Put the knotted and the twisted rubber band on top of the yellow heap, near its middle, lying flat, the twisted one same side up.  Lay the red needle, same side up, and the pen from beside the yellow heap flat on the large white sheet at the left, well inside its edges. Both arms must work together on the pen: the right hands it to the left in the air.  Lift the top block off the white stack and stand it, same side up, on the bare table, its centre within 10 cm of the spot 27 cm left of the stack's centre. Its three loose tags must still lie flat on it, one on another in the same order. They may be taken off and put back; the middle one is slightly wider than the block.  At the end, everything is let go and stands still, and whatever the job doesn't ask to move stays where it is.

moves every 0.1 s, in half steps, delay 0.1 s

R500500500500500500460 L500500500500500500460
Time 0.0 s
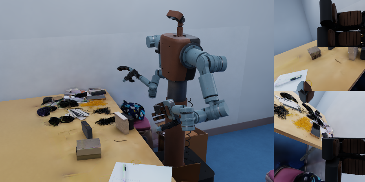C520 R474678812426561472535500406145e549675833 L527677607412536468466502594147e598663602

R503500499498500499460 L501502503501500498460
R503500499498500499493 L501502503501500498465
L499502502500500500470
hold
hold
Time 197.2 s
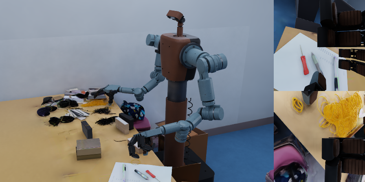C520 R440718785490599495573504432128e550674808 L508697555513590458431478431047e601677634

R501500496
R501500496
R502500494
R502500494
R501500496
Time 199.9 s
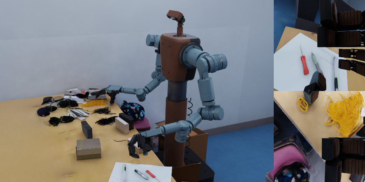C520 R444718786489599494573504432128e553674809 L508697555513590458431478431047e601677634

R507500505
R507500505
R505502504
R505502504
R505500504
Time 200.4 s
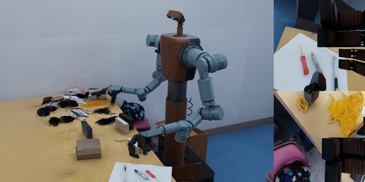C520 R446718787489599494573504432128e555674810 L508697555513590458431478431047e601677634

R505500504
R505500504
R505502504
R505502504
R503500503
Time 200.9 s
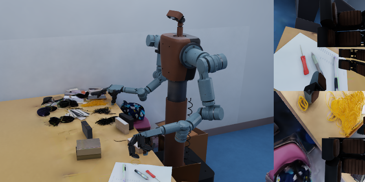C520 R447718788489599494573504432128e556674811 L508697555513590458431478431047e601677634

R503500503
R505500504
R505500504
R505500504
R503500503
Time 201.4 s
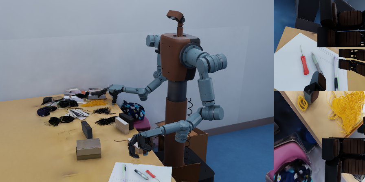C520 R448718789489599494573504432128e557674811 L508697555513590458431478431047e601677634

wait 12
R502500501
R504500501
R504500501
R503500503
R503500503
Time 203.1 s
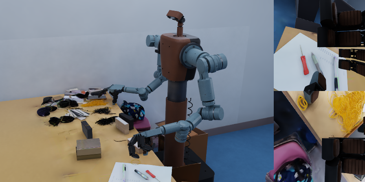C520 R449718789489599494573504432128e558674812 L508697555513590458431478431047e601677634

R505500504
R504500501
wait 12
R502500501
R504500501
hold
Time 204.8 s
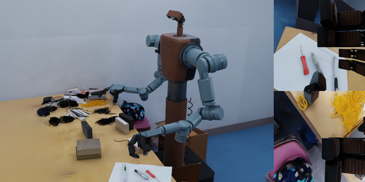C520 R450718790489599494573504432127e558674812 L508697555513590458431478431047e601677634

hold
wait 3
R493500495
R486500491
R489488483503496503471
R496478477504492506471
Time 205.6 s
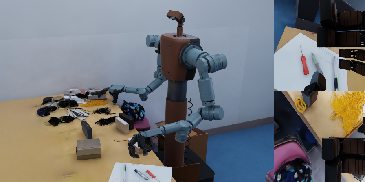C520 R448718788489599495574505433107e558674813 L508697555513590458431478431047e601677634

R504476478509484512472
R509474482513478517479
R516478486514476520467
R517480487512476519474
R510490495507486509500
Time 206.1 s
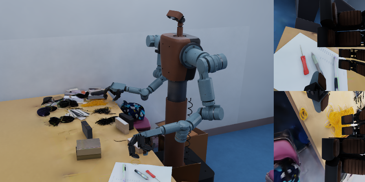C520 R451712782475597502583523450041e559676819 L508697555513590458431478431047e601677634

hold
hold
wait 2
R498498499499498502500e498502506
R495492496499490508500e491504518
R490488492501482515500e485506537
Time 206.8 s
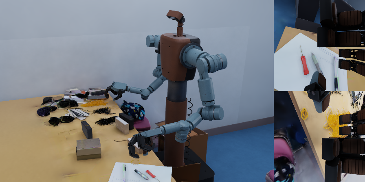C520 R451710782471596501585526454043e558676826 L508697555513590458431478431047e601677634

R489486490501472520500e475506551
R494488487503464520500e473504563
R503496491506460519500e469500574
R513508494506458513500e467496575
R522518499507456509500e468490576
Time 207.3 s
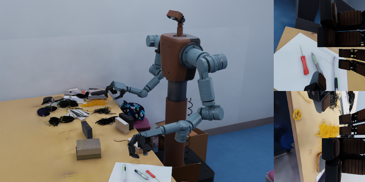C520 R451708778457590489590541485043e551676841 L508697555513590458431478431047e601677634

R529528508509456505500e469486574
R533534516511460500500e473484569
R529534521512466496500e477482558
R524530521510476497500e482484543
R514518516505488498500e489490524
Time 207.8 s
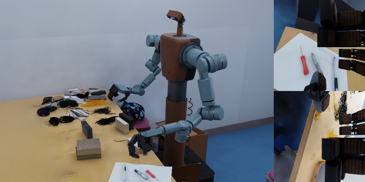C520 R459716781462591483589541519043e545673856 L508697555513590458431478431047e601677634

R504506508e497496509
hold
hold
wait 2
R500504500500498500505
R497508501499496502505
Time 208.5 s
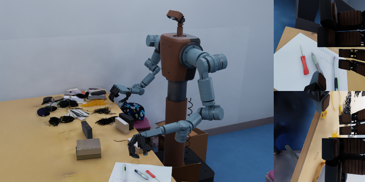C520 R460717781464592482589539521045e544672858 L508697555513590458431478431047e601677634

R497508501
R498506499500496500500
R498506499
R497506501501498503500
R498506499
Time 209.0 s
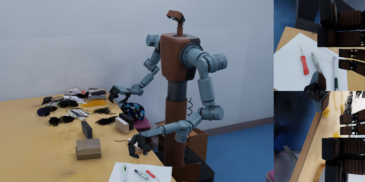C520 R459719782463591481588541524047e542673858 L508697555513590458431478431047e601677634

R498504499500498500500
R500504500
R497504501500498500500
R497504501
R497504501499498502500
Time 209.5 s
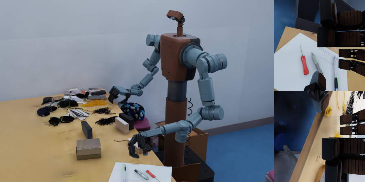C520 R459720781464591481588540525047e540673857 L508697555513590458431478431047e601677634

R500504500
R500504500500498500500
R500504500
R498506499500496500500
R498504499
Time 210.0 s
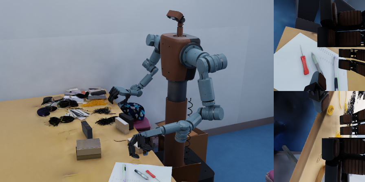C520 R459722782464591479587541527047e539673856 L508697555513590458431478431047e601677634

hold
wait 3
R499500502
R497502503
R495502502
R496500501
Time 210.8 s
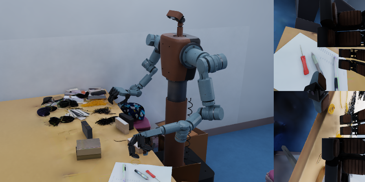C520 R458722782464591479587541528047e538673856 L508697555513590458431478431047e601677634

R498500499
R496500499
R494500500
R496500501
R500500500
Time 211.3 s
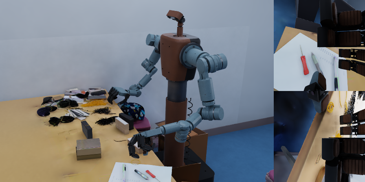C520 R457722782464591478587541528047e537673856 L508697555513590458431478431047e601677634

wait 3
R502498501501500498492
R504496501501502496492
R504496501503502497490
R506498502503500497493
R504498501
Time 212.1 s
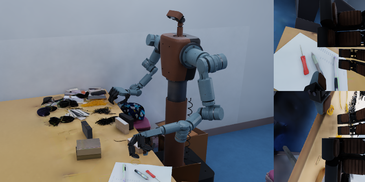C520 R459722781466592480588538529030e538673857 L508697555513590458431478431047e601677634

hold
hold
hold
R500502500494498506500
R497502501489496513500
R496502499492498510500
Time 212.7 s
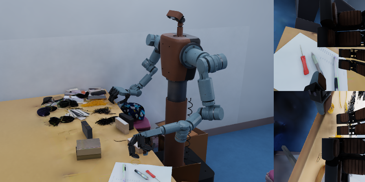C520 R458721782461589476585544527030e538673856 L508697555513590458431478431047e601677634

R496502499
R500500500
hold
hold
R502498501
R504498501
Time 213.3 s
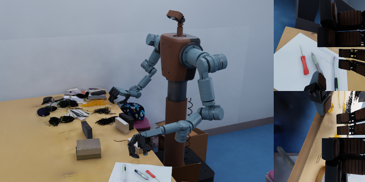C520 R458721782460588475585546527030e536674853 L508697555513590458431478431047e601677634

hold
hold
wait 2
R500502500500500500507
R500504500499500502507
R500504500
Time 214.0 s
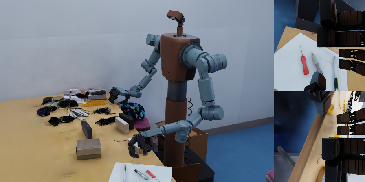C520 R458722782460588475585546527034e536674853 L508697555513590458431478431047e601677634

hold
hold
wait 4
R496500499
R494500498
R496500499
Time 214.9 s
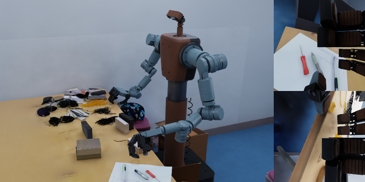C520 R458722782460588475585546527035e535675852 L508697555513590458431478431047e601677634

R496500499
R500500500
R500500500
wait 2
R502500501499500502494
R504500501497498501494
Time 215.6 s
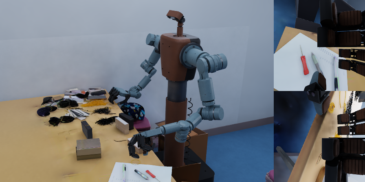C520 R458722782459588475584547527035e535675851 L508697555513590458431478431047e601677634

R504500499497498501500
R504500499499500504500
hold
hold
hold
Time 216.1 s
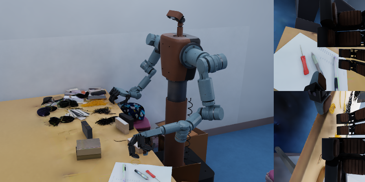C520 R458722782459587473584548526031e535675850 L508697555513590458431478431047e601677634

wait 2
R500502500
R499504502
R500504500
R501504498
R500506500
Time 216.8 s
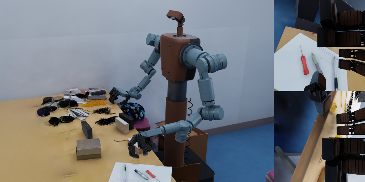C520 R458723782458587473583548526031e534675849 L508697555513590458431478431047e601677634

R500506500
R500504500
R500500500
hold
hold
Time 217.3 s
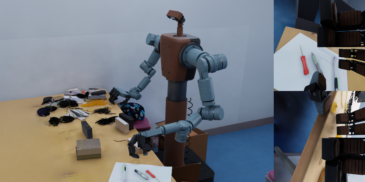C520 R458723782458586473583549526030e533676848 L508697555513590458431478431047e601677634

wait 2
R502498501497500501495
R504498501497498503495
R502500501499498504495
R503500499
hold
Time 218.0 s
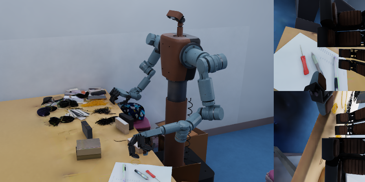C520 R458723782456585472582551526021e533676847 L508697555513590458431478431047e601677634

hold
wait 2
R502500501499500504494
R504500501501500504494
R504500501503500503500
R506496502501498504500
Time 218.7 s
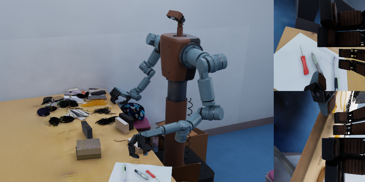C520 R459723782455584472581552527014e532676846 L508697555513590458431478431047e601677634

R502498501
hold
hold
hold
hold
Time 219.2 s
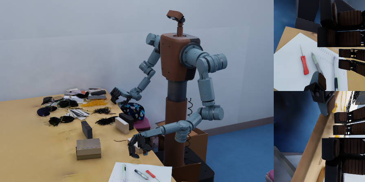C520 R460723782454584471580553527014e532676846 L508697555513590458431478431047e601677634

R501500498499500502510
R499500497500500500510
R497500497
R498500495
R497500497
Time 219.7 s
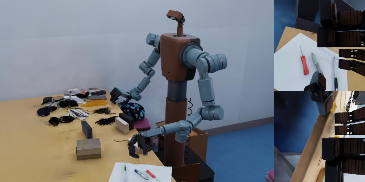C520 R459723782454584472580553527022e532676846 L508697555513590458431478431047e601677634

R497500497
R499500496
R499498497506504494496
R498496499514506486500
R503490499513504481495
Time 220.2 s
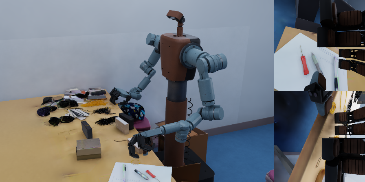C520 R459723780458588477584547528020e535675850 L508697555513590458431478431047e601677634

R501496503516506480500
R502496501507504492500
hold
hold
hold
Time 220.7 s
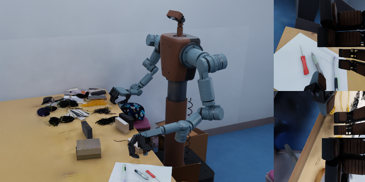C520 R459722780465592484588538529016e540672859 L508697555513590458431478431047e601677634

hold
R499496502501500498508
R499492502503500497508
R499492502506498489511
R501496504507494479509
R497496509506492483506
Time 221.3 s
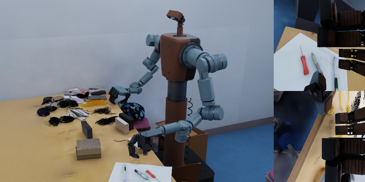C520 R459721781474596487590529532028e539670863 L508697555513590458431478431047e601677634

R493496512504492489500
R492498510503492491500
R493500508505494493500
R494500506505494493500
R494500504503496492500
